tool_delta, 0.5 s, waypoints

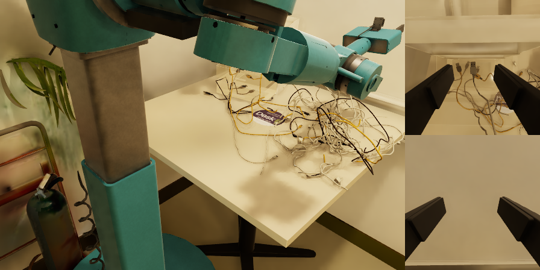R 609 298 1140, 74 -15 66, 65 -11 -76, 71. L 188 399 1328, 21 92 34, 84 0 -54, 55. Camera 616, 0 53 85, 100 0 0

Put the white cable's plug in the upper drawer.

R500500500500500500501 L510501476500500500516
